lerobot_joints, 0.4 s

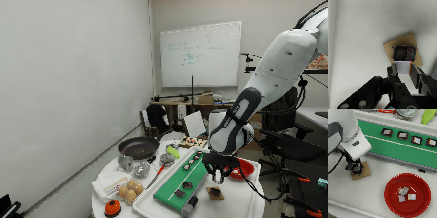R joints 50 36 -36 -132 46 155 56, 488 56 84, -1 -4 -100, 98 19 -2, 26. Camera 331 745 604, 53 -81 -24, -84 -54 -4
{"j1.pos": 49.6, "j2.pos": 36.1, "j3.pos": -35.9, "j4.pos": -132.2, "j5.pos": 45.7, "j6.pos": 154.7, "j7.pos": 56.3, "grip.pos": 30}

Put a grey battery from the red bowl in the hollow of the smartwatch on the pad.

{"j1.pos": 49.7, "j2.pos": 38.8, "j3.pos": -35.3, "j4.pos": -130.5, "j5.pos": 46.6, "j6.pos": 156.5, "j7.pos": 58.1, "grip.pos": 0}
